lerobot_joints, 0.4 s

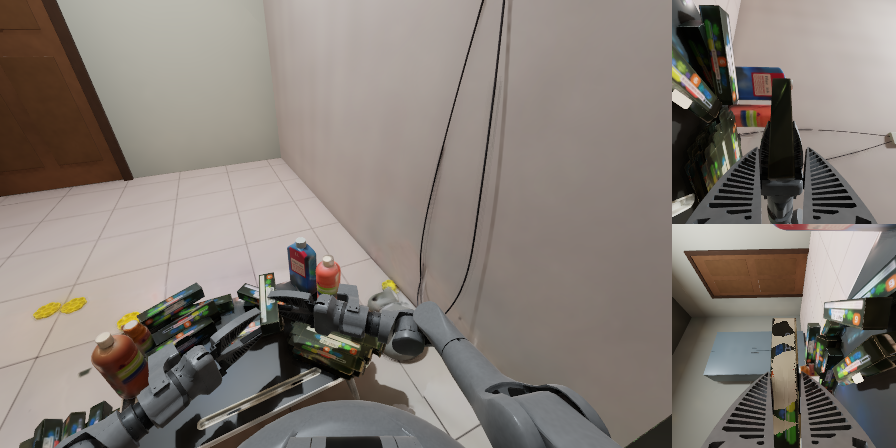R joints -27 1 -9 -49 56 -62 41, 516 184 170, 26 97 1, -1 1 -100, 36. L joints 76 22 -21 -89 -93 56 -32, 449 216 172, 77 -64 1, -1 1 100, 58. Base. Camera 37 27 713, 84 0 -54, 0 -100 0
{"right_j1.pos": -27.3, "right_j2.pos": 0.5, "right_j3.pos": -8.8, "right_j4.pos": -49.4, "right_j5.pos": 56.5, "right_j6.pos": -61.9, "right_j7.pos": 40.7, "right_grip.pos": 30, "left_j1.pos": 76.0, "left_j2.pos": 22.5, "left_j3.pos": -21.2, "left_j4.pos": -89.4, "left_j5.pos": -93.0, "left_j6.pos": 56.0, "left_j7.pos": -32.2, "left_grip.pos": 48, "forward.pos": 0.0, "left.pos": 0.0, "turn_left.pos": 0.0}

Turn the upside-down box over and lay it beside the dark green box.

{"right_j1.pos": -27.3, "right_j2.pos": 0.5, "right_j3.pos": -8.8, "right_j4.pos": -49.4, "right_j5.pos": 56.5, "right_j6.pos": -61.9, "right_j7.pos": 40.7, "right_grip.pos": 27, "left_j1.pos": 77.0, "left_j2.pos": 34.0, "left_j3.pos": -24.0, "left_j4.pos": -94.5, "left_j5.pos": -85.0, "left_j6.pos": 56.7, "left_j7.pos": -34.9, "left_grip.pos": 49, "forward.pos": -0.2, "left.pos": 0.0, "turn_left.pos": 0.0}
